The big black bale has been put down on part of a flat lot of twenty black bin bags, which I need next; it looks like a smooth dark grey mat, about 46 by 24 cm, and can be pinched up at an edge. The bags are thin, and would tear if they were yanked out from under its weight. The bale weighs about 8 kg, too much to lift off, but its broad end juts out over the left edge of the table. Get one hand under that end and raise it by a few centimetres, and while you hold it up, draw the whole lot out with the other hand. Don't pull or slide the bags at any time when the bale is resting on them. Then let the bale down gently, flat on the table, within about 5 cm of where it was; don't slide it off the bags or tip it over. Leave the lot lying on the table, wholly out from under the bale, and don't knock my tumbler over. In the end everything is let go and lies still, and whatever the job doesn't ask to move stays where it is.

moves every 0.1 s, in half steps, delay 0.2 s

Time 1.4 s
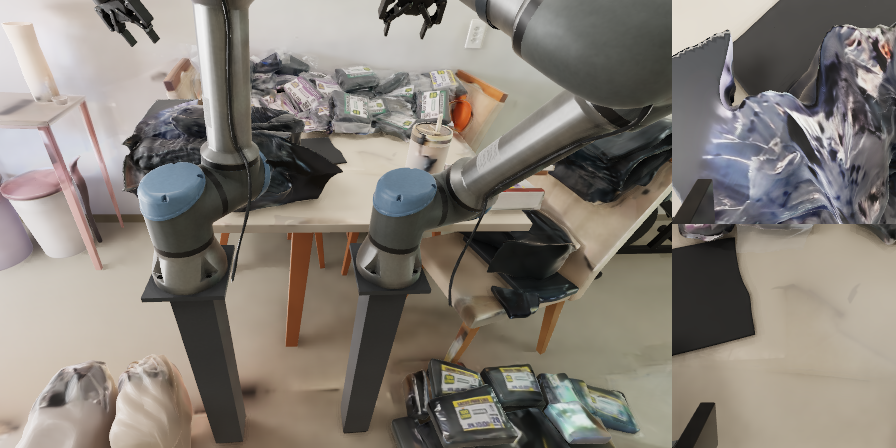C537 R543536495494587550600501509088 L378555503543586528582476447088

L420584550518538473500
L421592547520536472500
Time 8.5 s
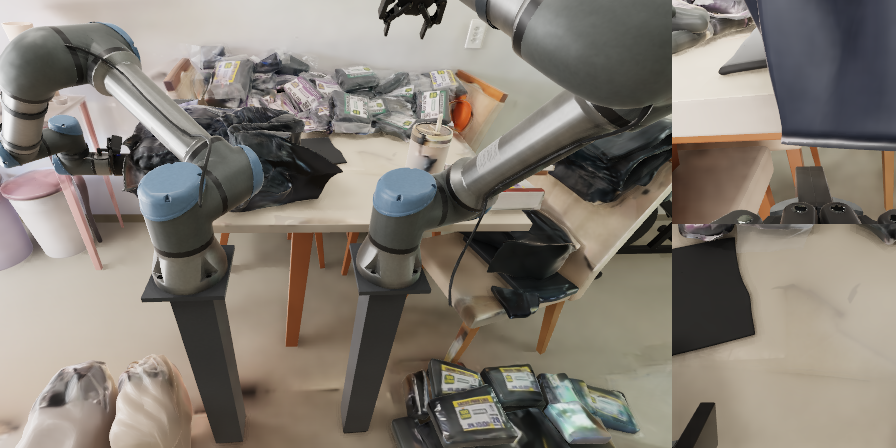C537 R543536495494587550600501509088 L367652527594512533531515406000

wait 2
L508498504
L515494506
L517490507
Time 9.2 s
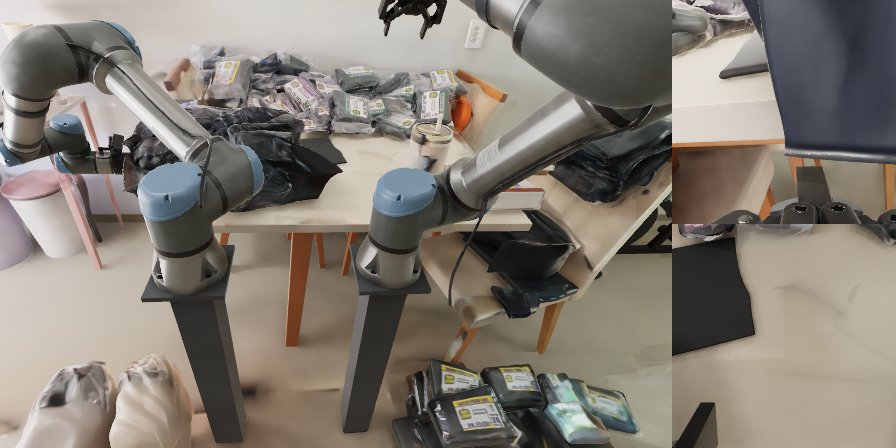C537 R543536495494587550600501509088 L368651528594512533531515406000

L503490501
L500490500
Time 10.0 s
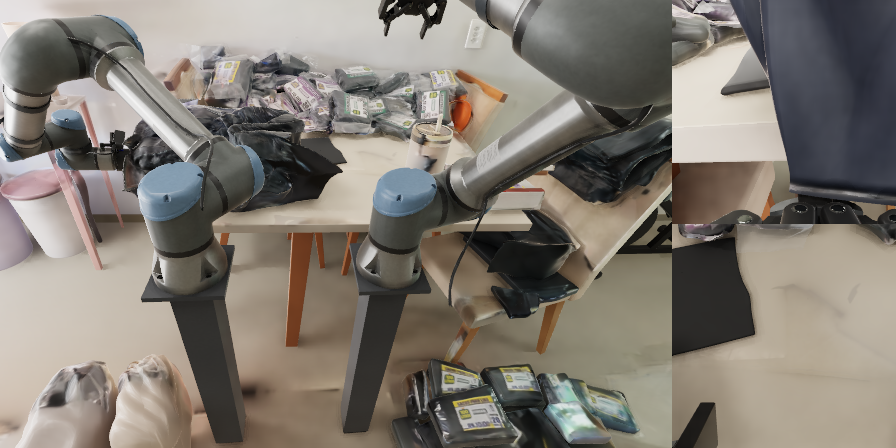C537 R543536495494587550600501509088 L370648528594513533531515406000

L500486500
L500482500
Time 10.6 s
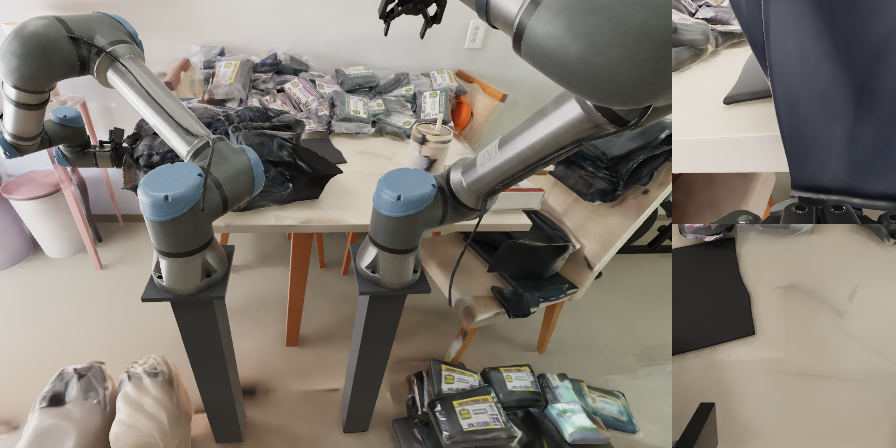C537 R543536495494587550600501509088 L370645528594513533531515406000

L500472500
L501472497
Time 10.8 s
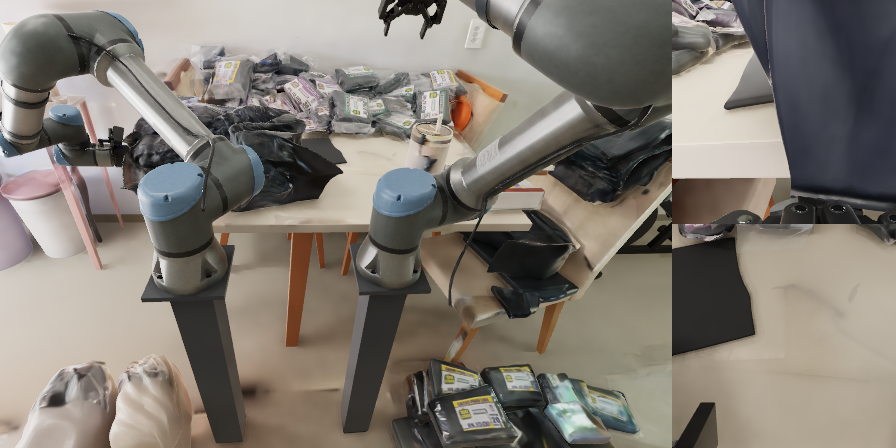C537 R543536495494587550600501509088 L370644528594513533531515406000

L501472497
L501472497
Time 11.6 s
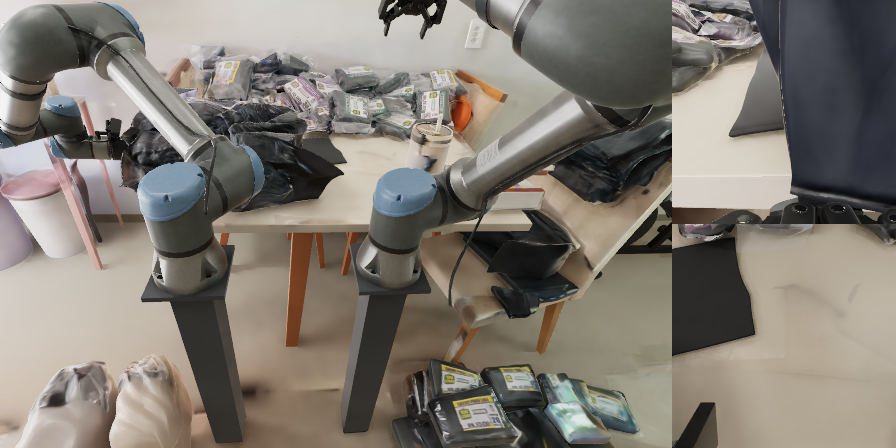C537 R543536495494587550600501509088 L370637528593513533531516406001

L500488500
L500492500
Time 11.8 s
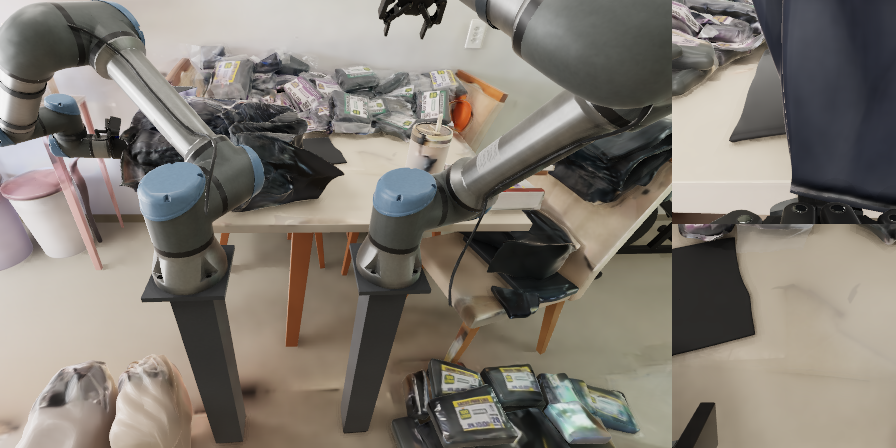C537 R543536495494587550600501509088 L370636527593513533531516406001

L500492500
L500492500
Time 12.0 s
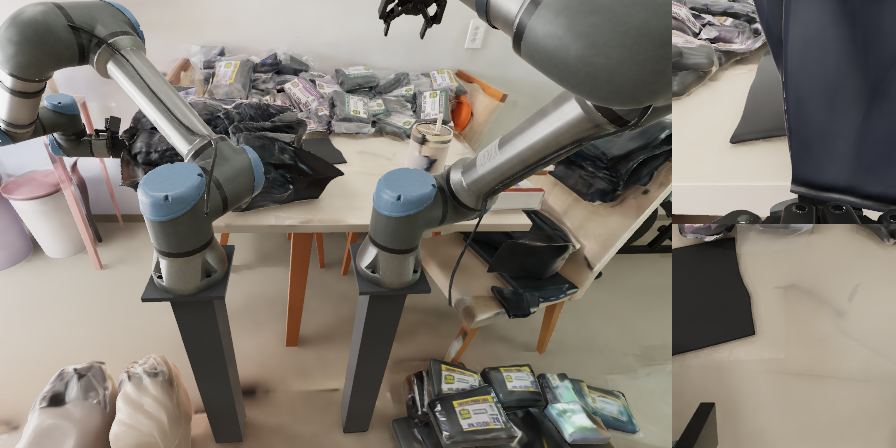C537 R543536496494587550600501509088 L370636527593513533531516406001

L500492500
L500492500
L500492500
R496504506 L500492500
R487514523496498499500 L500492500
R474530549491496497500 L500492500
R462548576486492496500 L500492500
R452568596482490496500 L500492500
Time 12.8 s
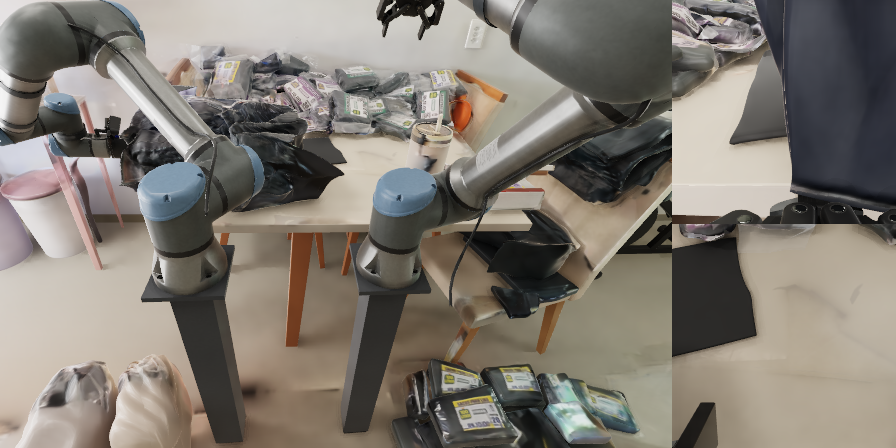C537 R542538498494587548600501510088 L370636527594513533531516406001

R444592611480490496500 L500492500
R439618621476490497500 L500492500
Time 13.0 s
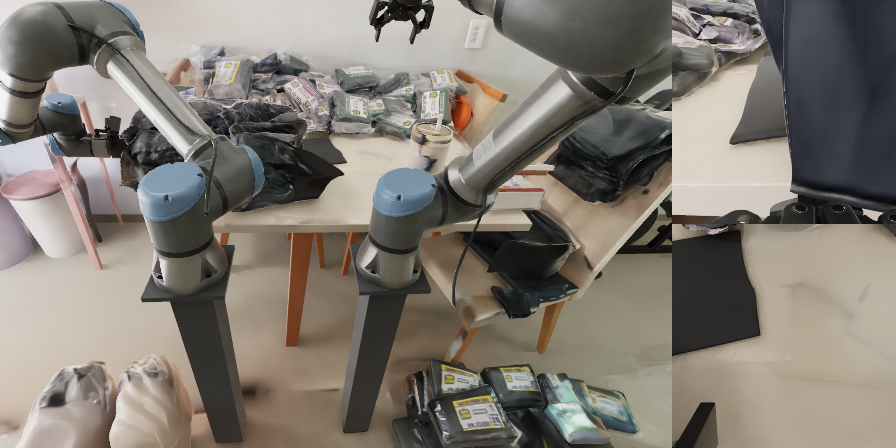C537 R538542505494590544599500512088 L370636527594513533531516406001

R438642626476488497500 L500492500
R442664624474486498500 L500492500
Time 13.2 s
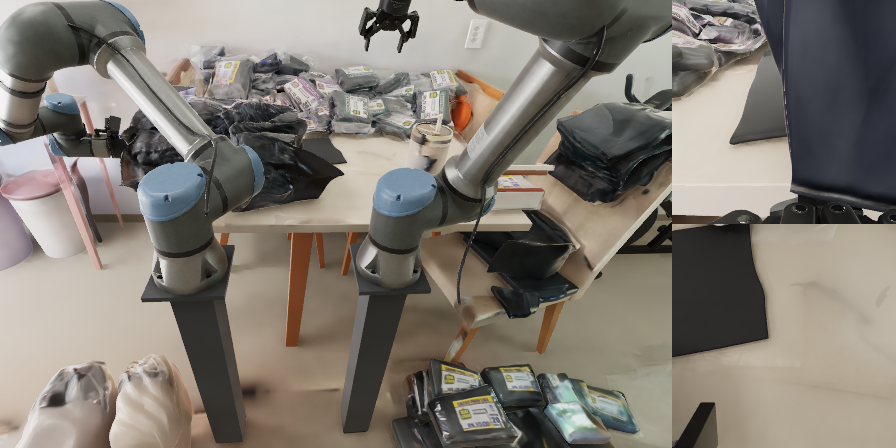C537 R533551516494593537599500516088 L370636527594513533531516406001

R447682619472486499500 L500492500
R453696606472488499500 L500492500
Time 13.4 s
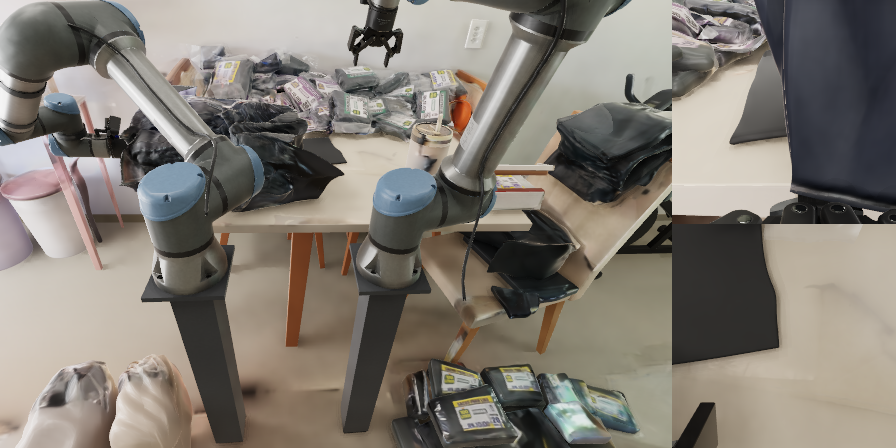C537 R527565527493595529598501520088 L370636527594513533531516406001

R461704591473490501500 L500492500
R470706573475490500500 L500492500
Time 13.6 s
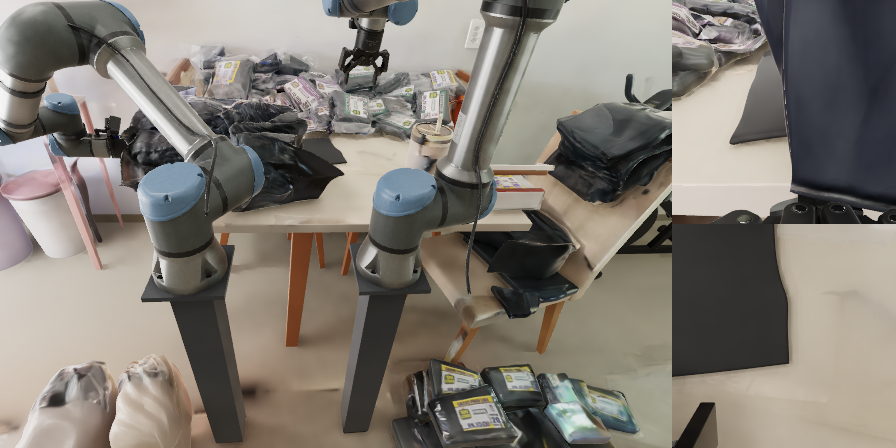C537 R522582538492598520597503524088 L370636527594513533531516406001

R478698556477490501500 L500492500
R483680539480492502500 L500492500
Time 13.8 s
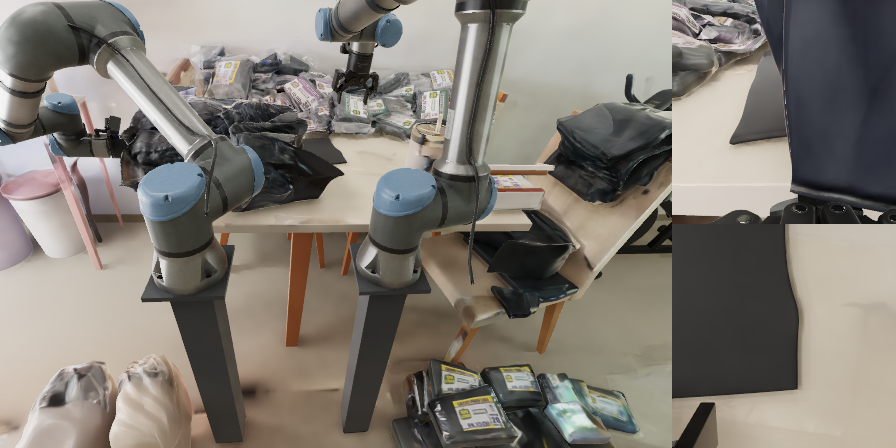C537 R518601546492599512596505527088 L370636527594513533531516406001

R491652524484494503500 L500492500
R494616515488496502500 L500492500
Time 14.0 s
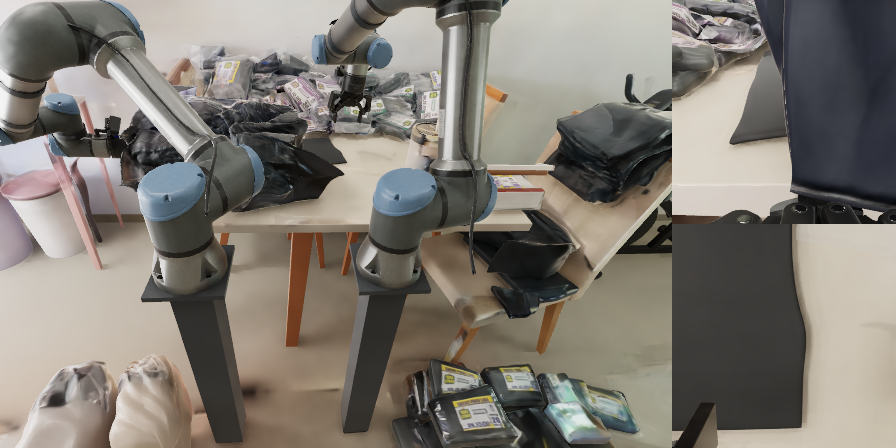C537 R516623552491600503595508530088 L370636527594513533531516406001

R498572507492496501500 L500492500
R499530504 L500492500
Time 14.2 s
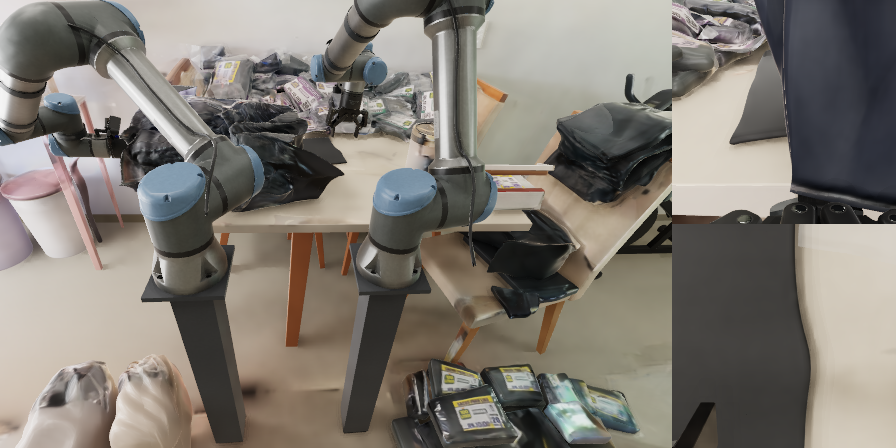C537 R515635553490600498595510531088 L370636527594513533531516406001

R501506502 L500492500
L500492500
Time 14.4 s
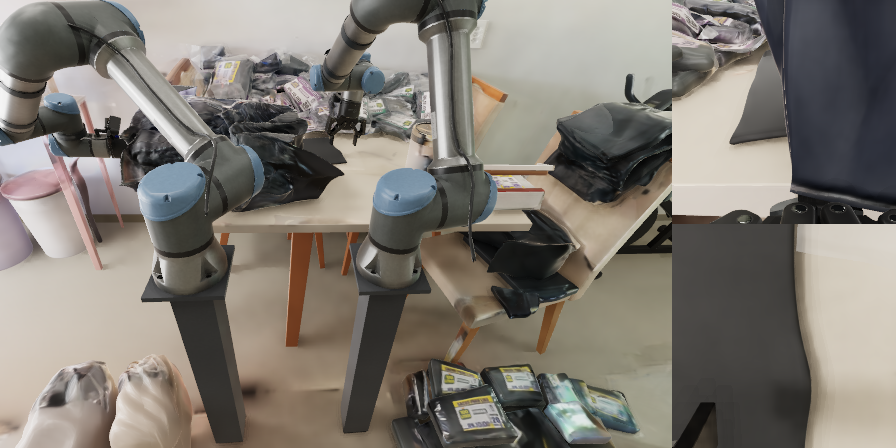C537 R515638554490599496594510531088 L370636527594513533531516406001

L500492500
L500492500
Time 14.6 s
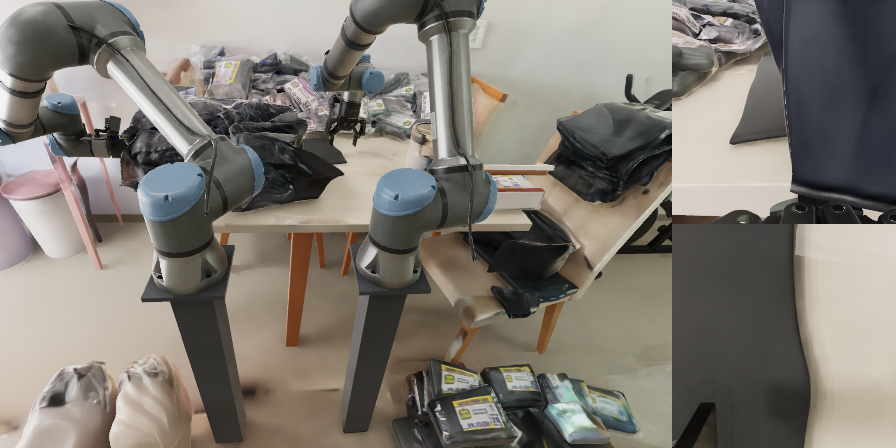C537 R515639554490599496594511532088 L370636527594513533531516406001

L500492500
L500492500
L500492500
L500492500
R500504500500502500460 L500492500
R500506500500500500460 L500492500
R500506500500500500460 L500492500
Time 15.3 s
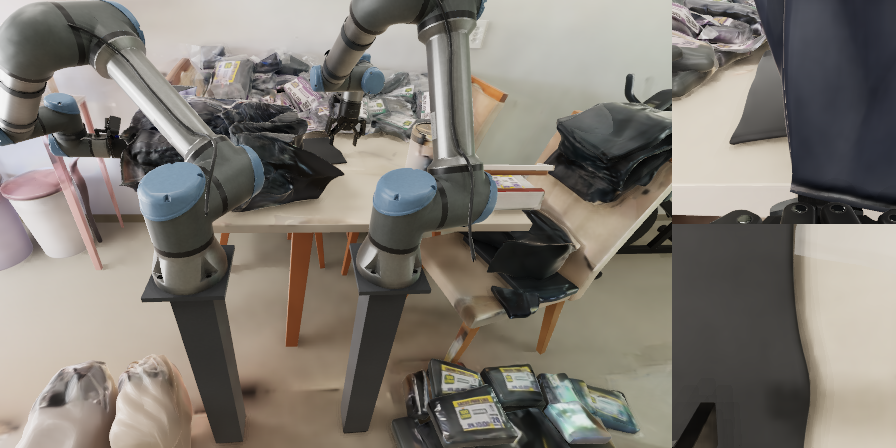C537 R515639554490599496594511531088 L370636527594513533531516406001

R502506499500500500473 L500492500
R502506499500500500489 L500492500
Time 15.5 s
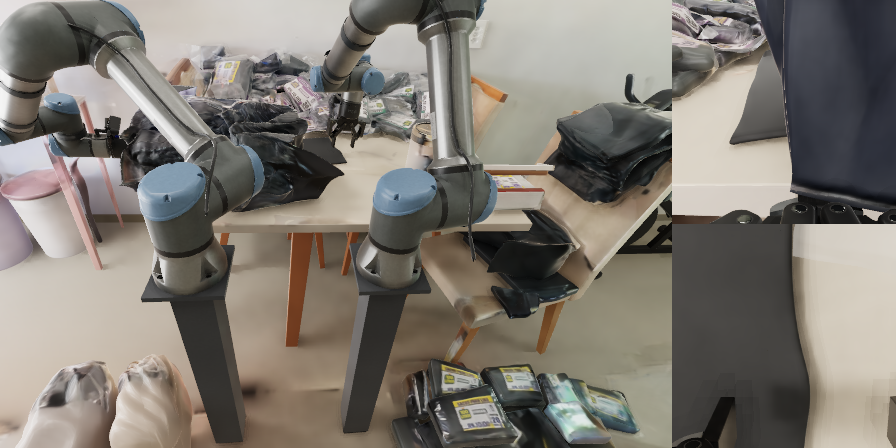C537 R515639554490599496594511531056 L370636527594513533531516406001

R500506500 L500492500
R500506500 L500492500
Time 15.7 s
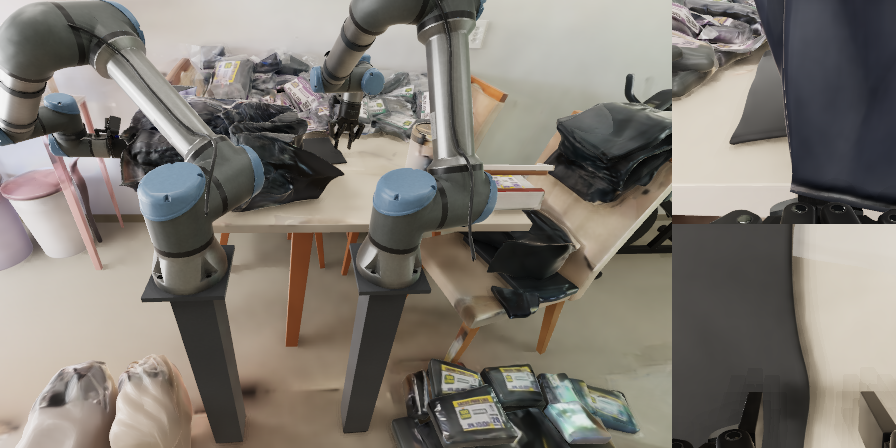C537 R515640554490599496594511531045 L370636527594513533531516406001

R500506500 L500492500
R500506500 L500492500
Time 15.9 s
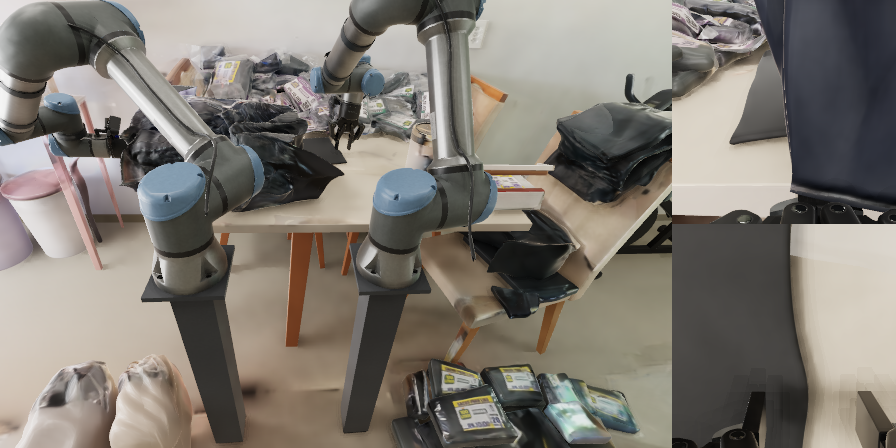C537 R515640554490599496594511531045 L370636527594513533531516406001

R499506498 L500492500
R499506498 L500492500
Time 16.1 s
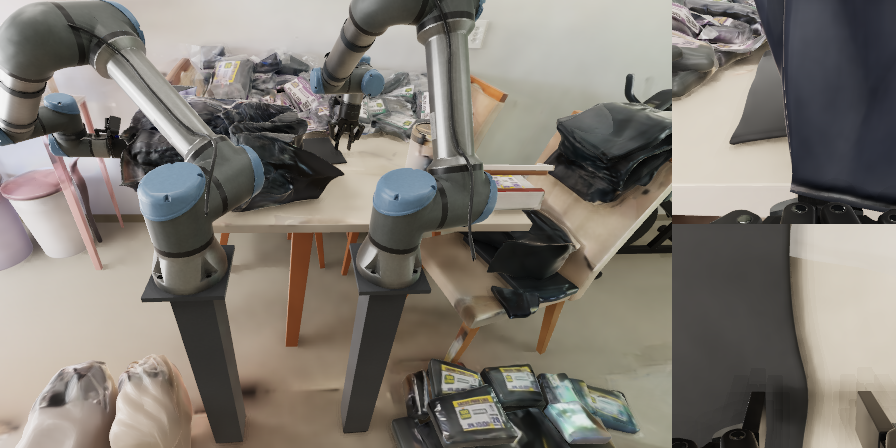C537 R515641554490599496594511531045 L370636527594513533531516406001

R499504498 L500492500
R500506500 L500492500
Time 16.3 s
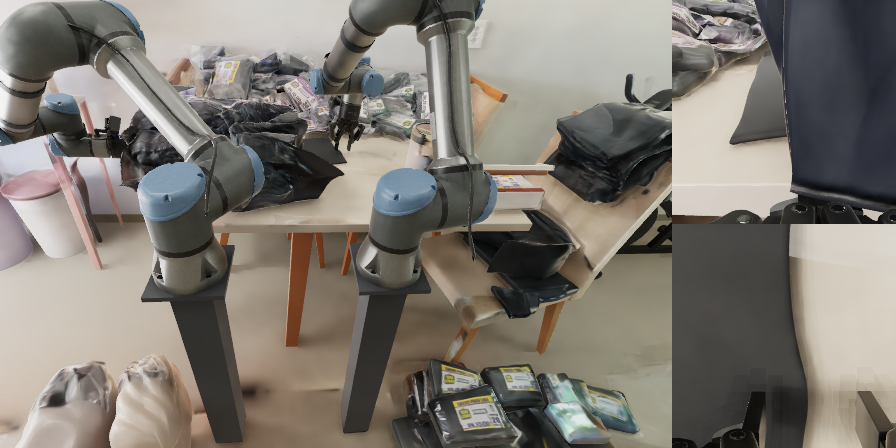C537 R515641554490599496594511531045 L370636527594513533531516406001

R500506500 L500492500
R500508500 L500492500
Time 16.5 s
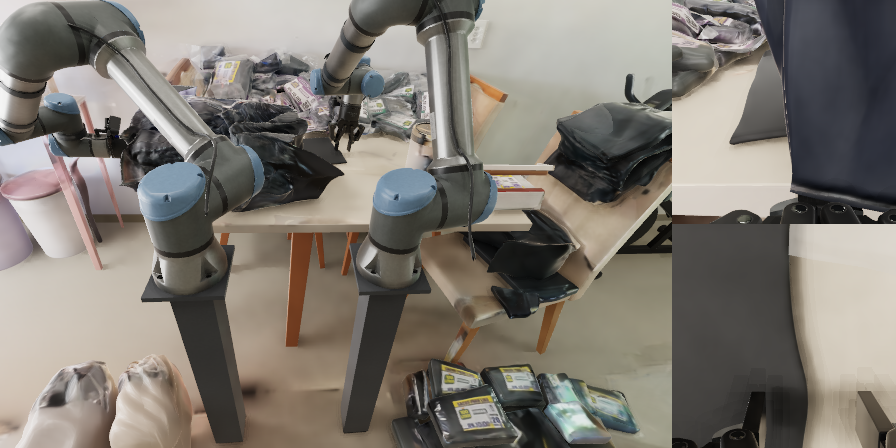C537 R515641554490599496594511531045 L370636527594513533531516406001

R499506498 L500492500
R499506498 L500492500
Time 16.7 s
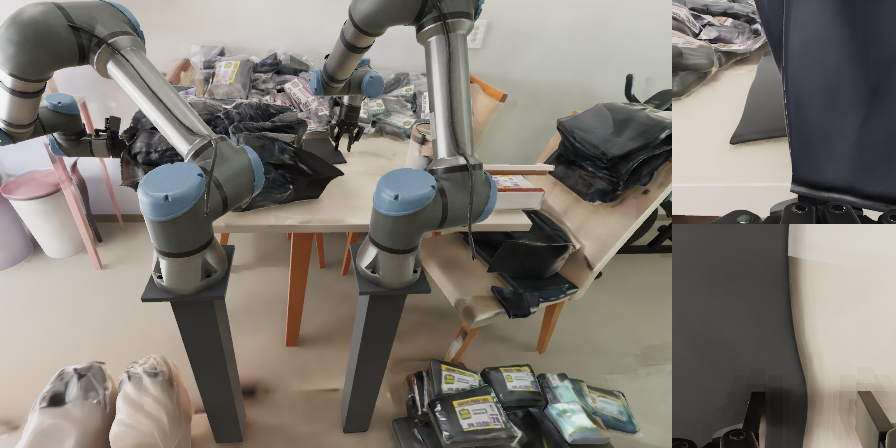C537 R515642554490599496594511531045 L370636527594513533531516406001

R499506498 L500492500
R500506500 L500492500
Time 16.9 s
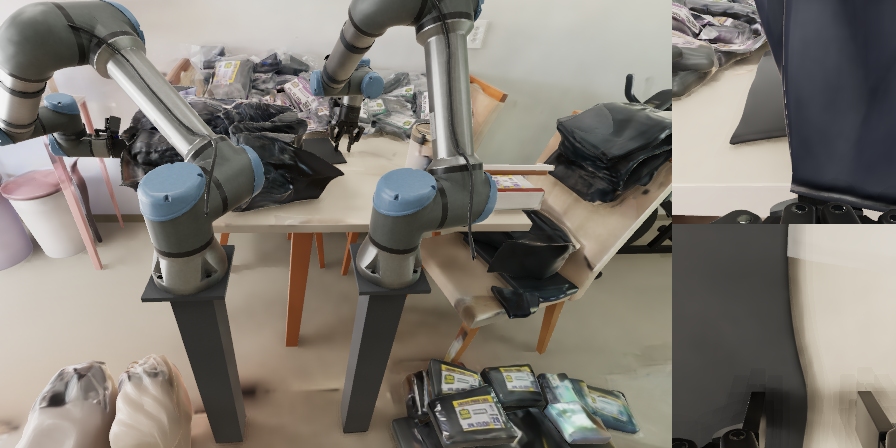C537 R515642554490599496594511531045 L370636527594513533531516406001

R500508500 L500492500
R500508500 L500492500
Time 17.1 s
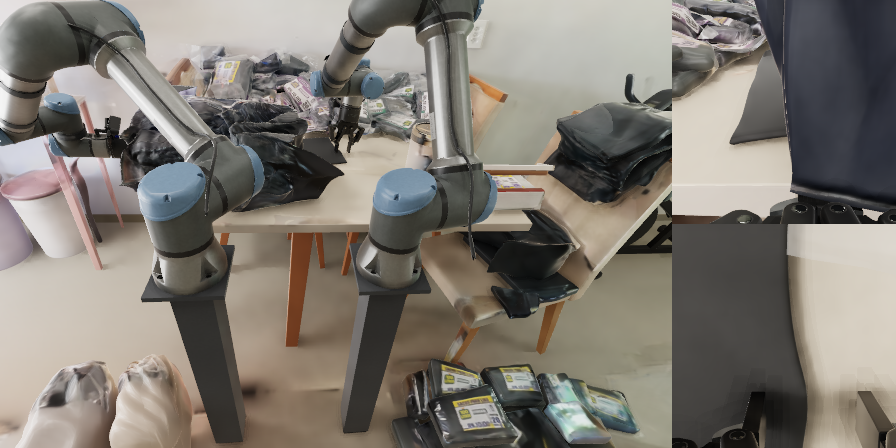C537 R515643554490599496594511531045 L370636527594513533531516406001

R500506500 L500492500
R499506498 L500492500
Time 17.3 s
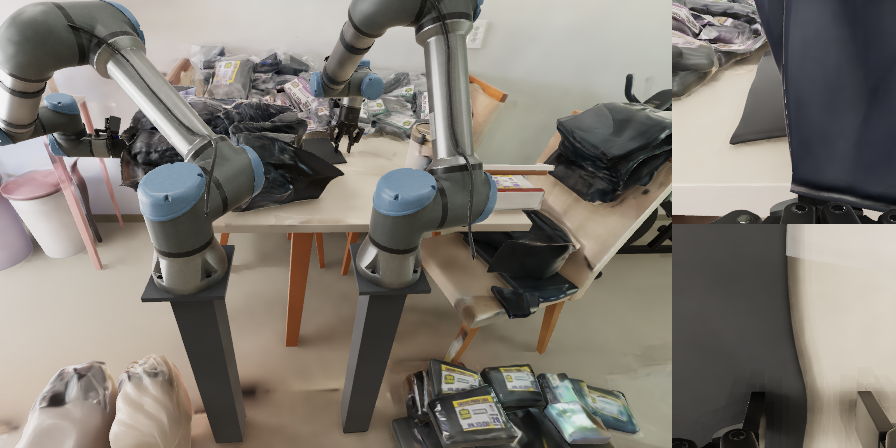C537 R515643554490599496594511531045 L370636527594513533531516406001

R499506498 L500492500
R500500500 L500492500
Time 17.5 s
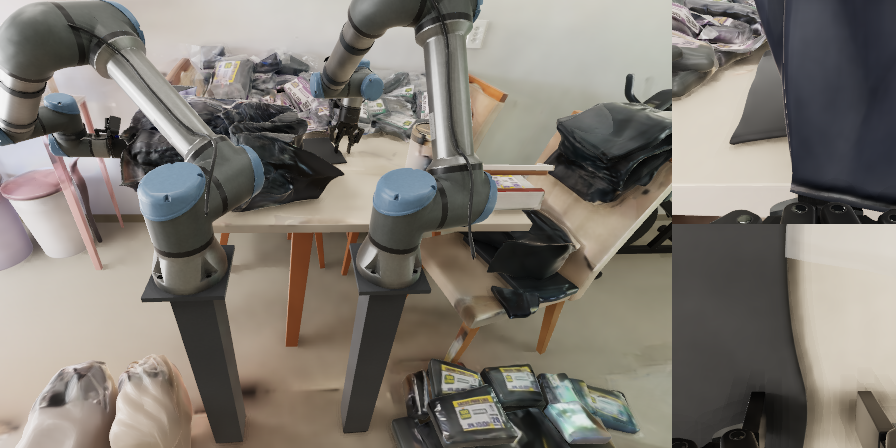C537 R515644554490599496594511531045 L370636527594513533531516406001

R500500500 L500492500
L500492500
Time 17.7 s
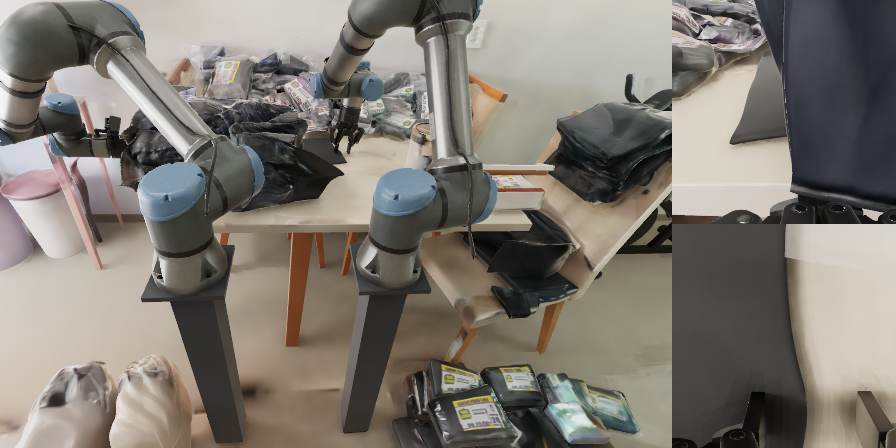C537 R515644554490599496594511531045 L370636527594513533531516406001

L500492500
R500500500500500500460 L500492500
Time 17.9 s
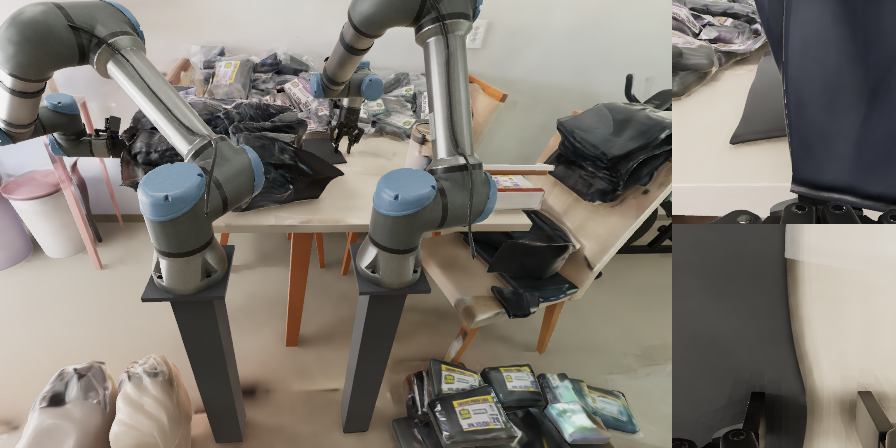C537 R515644554490599496594511531045 L370636527594513533531516406001

R500500500500500500460 L500492500
R500500500500500500460 L500492500
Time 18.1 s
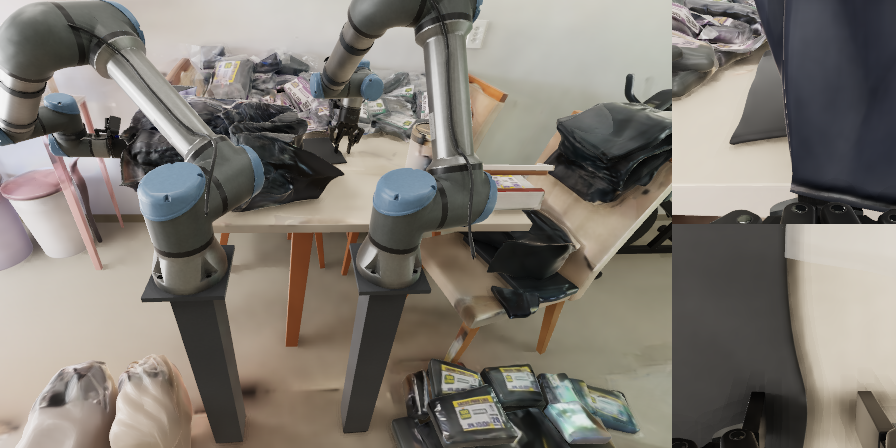C537 R515644554490599496594511531045 L370636527594513533531516406001

R501496496499500498471 L500492500
R503496497501500497488 L500492500
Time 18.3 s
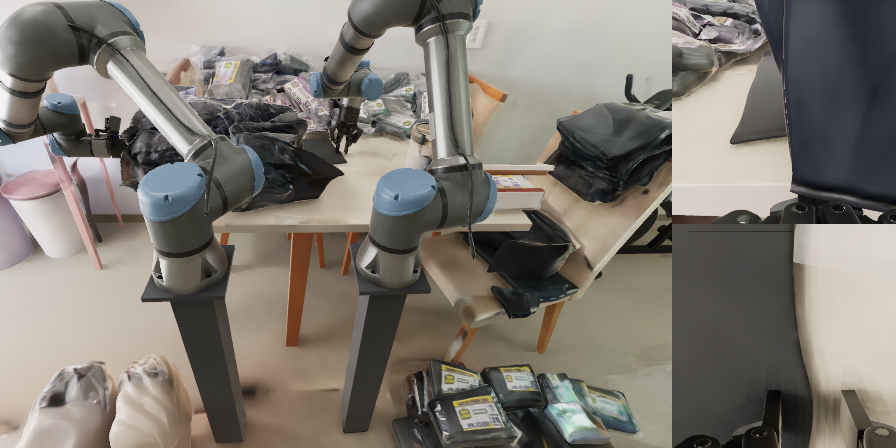C537 R514643554489599496594512532021 L370636527594513533531516406001

R503496497501500497492 L500492500
R499496498500500500492 L500492500
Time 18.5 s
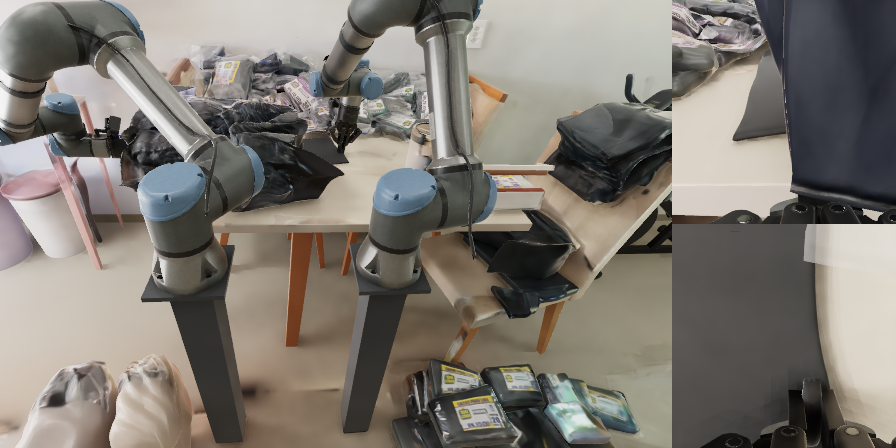C537 R514643554489599496594511532009 L370636527594513533531516406001

R497498499500500500492 L500492500
L500492500
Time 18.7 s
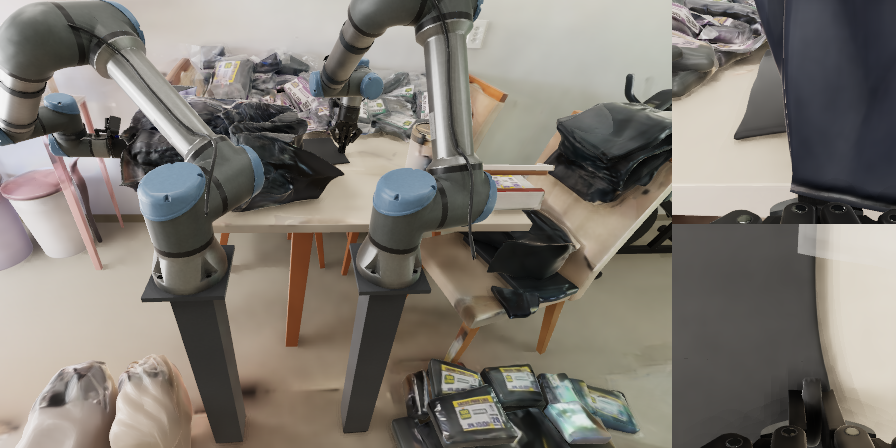C537 R515643554490599496594510531009 L370636527594513533531516406001

L500492500
L500492500
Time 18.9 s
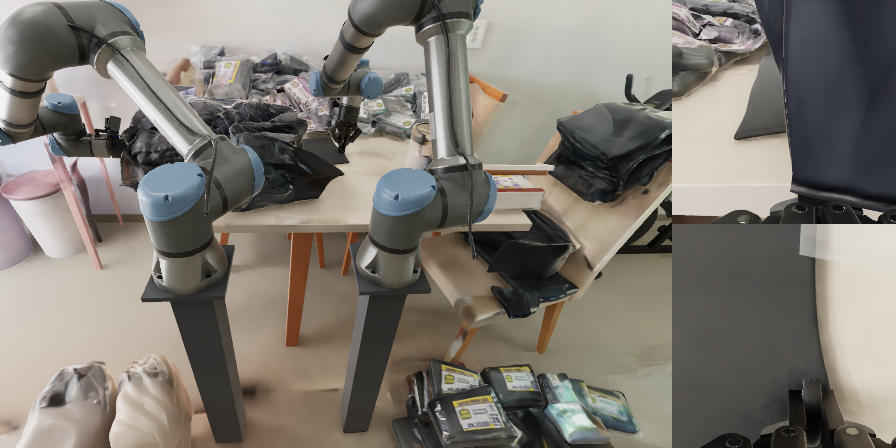C537 R515643553490599496594511531009 L370636527594513533531516406001

L500492500
R512496498 L500492500
R523494499500502500492 L500492500
R535494499500504500492 L500492500
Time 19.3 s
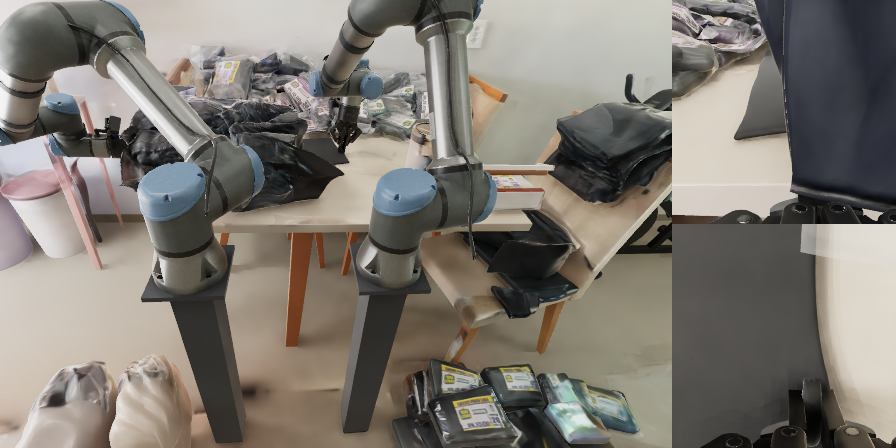C537 R515642553490599496594510531009 L370636527594513533531516406001

R533496498 L500492500
R533496498500504500492 L500492500
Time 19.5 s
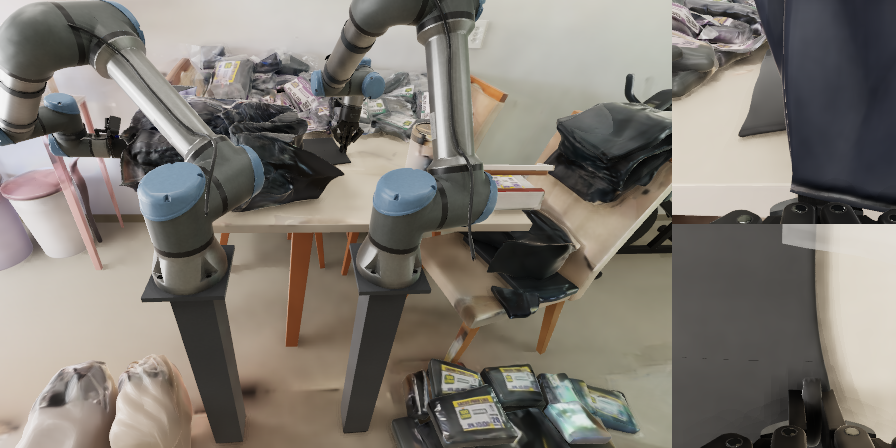C537 R517642553490599496595511531009 L370636527594513533531516406001

R532496496 L500492500
R535496497500506500492 L500492500
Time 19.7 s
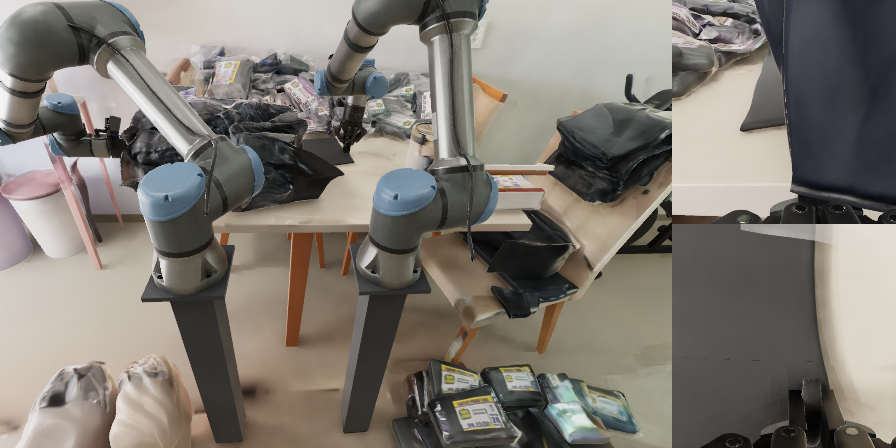C537 R520642553490599496595511530009 L370636527594513533531516406001

R534496495 L500492500
R535496497 L500492500
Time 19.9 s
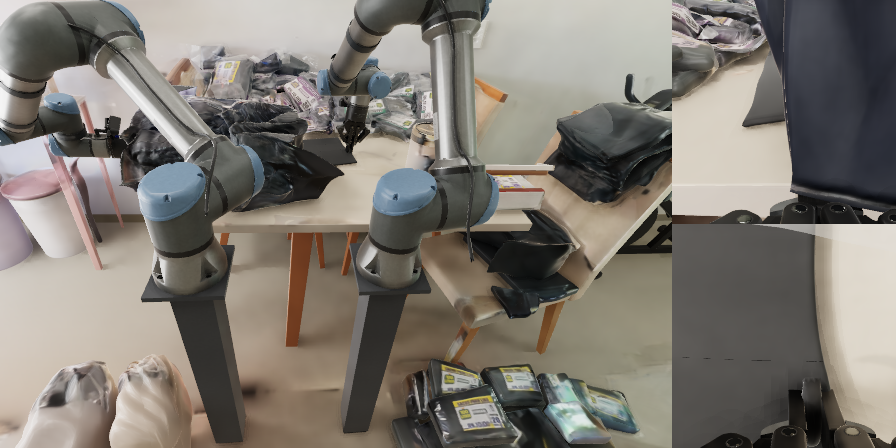C537 R523641553490599496595511529009 L370636527594513533531516406001

R534496495500504500492 L500492500
R527498498 L500492500
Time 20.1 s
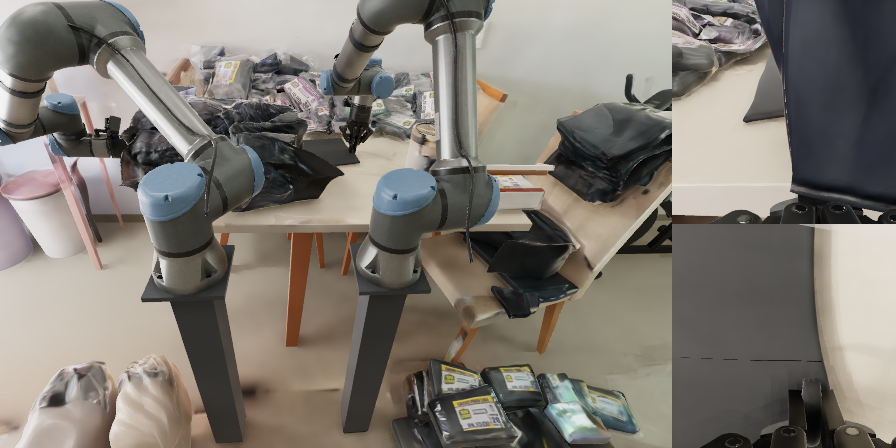C537 R526641552490599497596511527009 L370636527594513533531516406001

R526498496 L500492500
R530498494500504500492 L500492500
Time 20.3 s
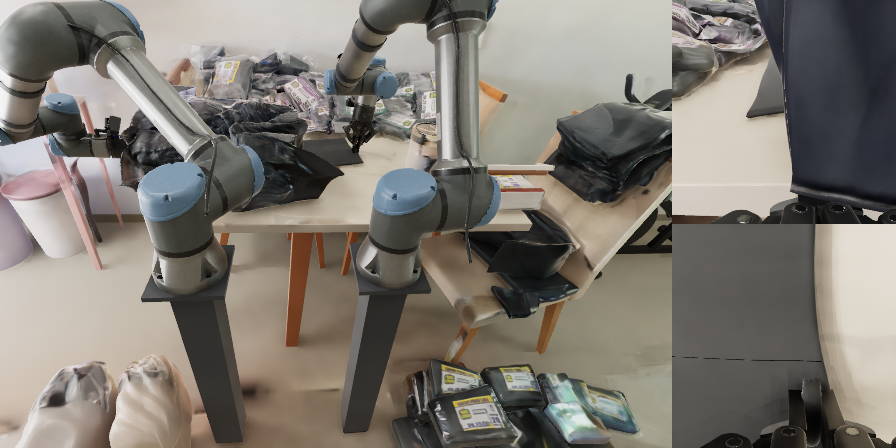C537 R529641552490599497596511526009 L370636527594513533531516406001

R535498492 L500492500
R534498495500506500492 L500492500
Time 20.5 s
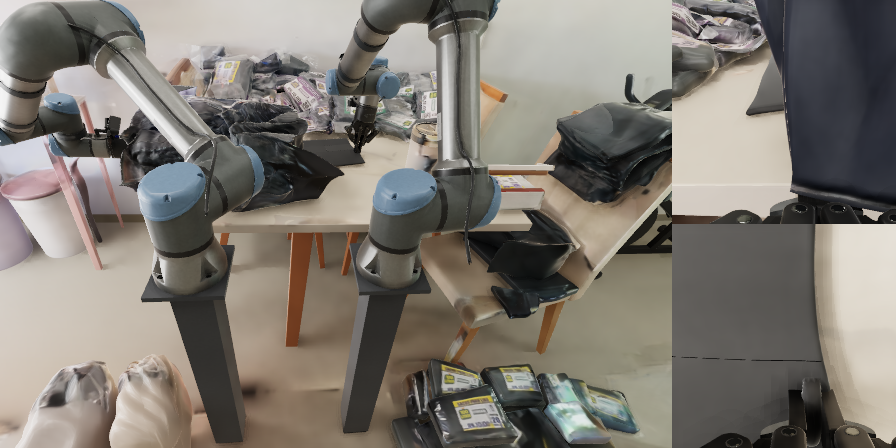C537 R530641552490599497596511526009 L370636527594513533531516406001

R534498495 L500492500
R534498495500504500492 L500492500
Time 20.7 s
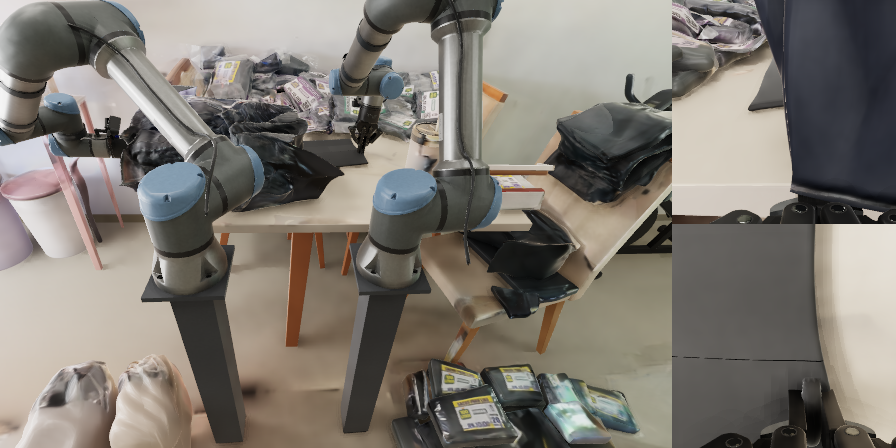C537 R534640551490599497596511524009 L370636527594513533531516406001

R526498496 L500492500
R526498496500504500492 L500492500
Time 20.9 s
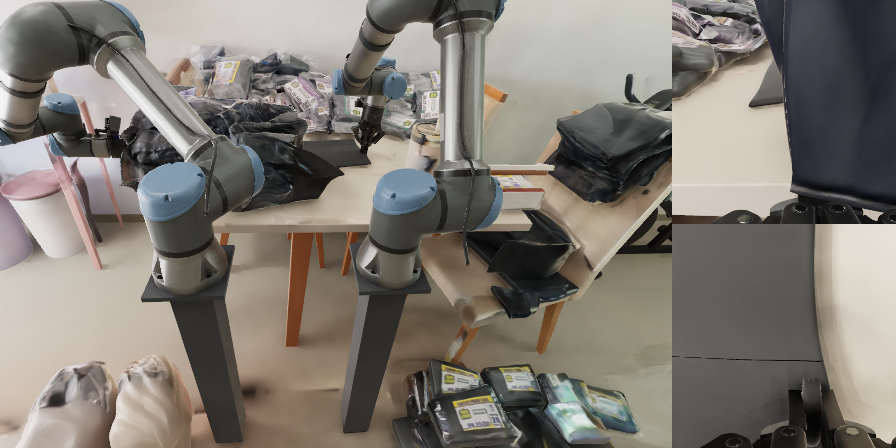C537 R536640550490599497597511523009 L370636527594513533531516406001

R529498492 L500492500
R535498492500504500492 L500492500
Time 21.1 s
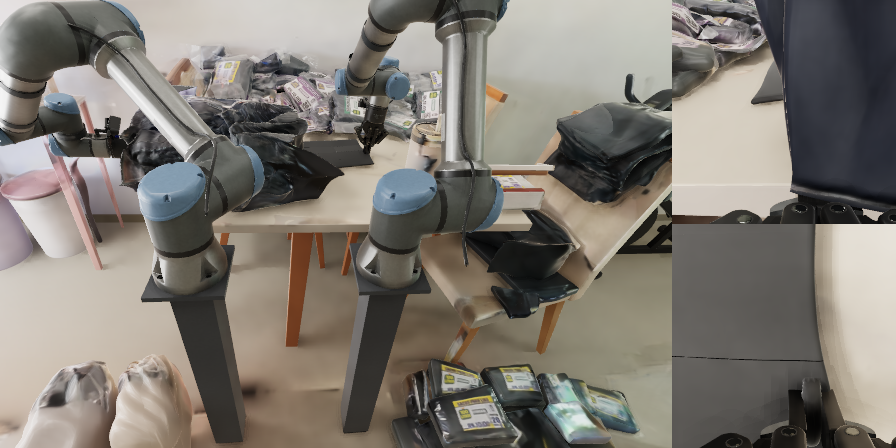C537 R538640550490599497597511522009 L370636527594513533531516406001

R534498493502504499492 L500492500
R535500492 L500492500
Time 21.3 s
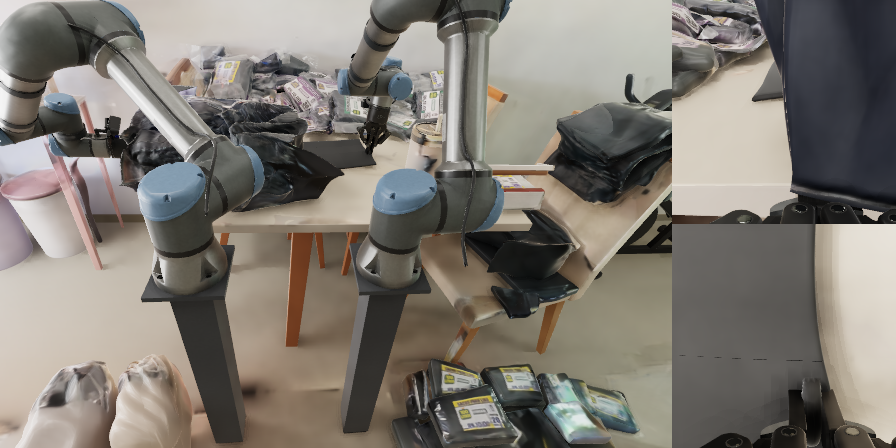C537 R541640549490599497597511521009 L370636527594513533531516406001

R535500492500504500492 L500492500
R528500495 L500492500
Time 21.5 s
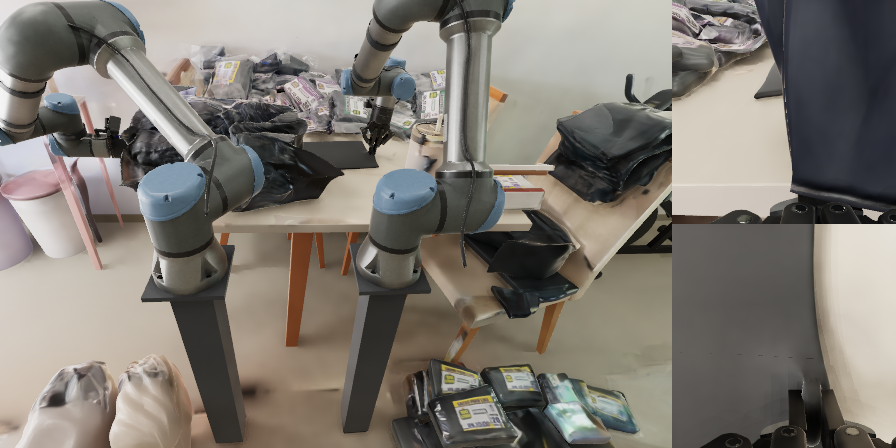C537 R544640549490599498597511520009 L370636527594513533531516406001

R526498496500504500492 L500492500
R528498495 L500492500
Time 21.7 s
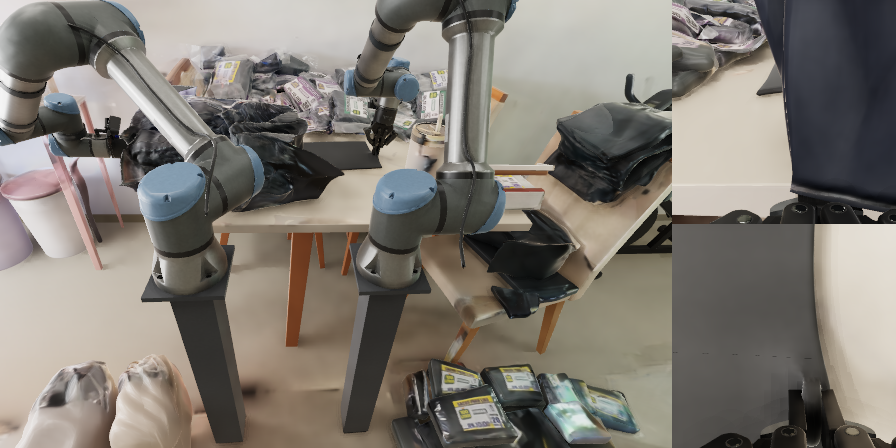C537 R547640548490599498598511519009 L370636527594513533531516406001

R535498492500504500492 L500492500
R535500492500504500492 L500492500
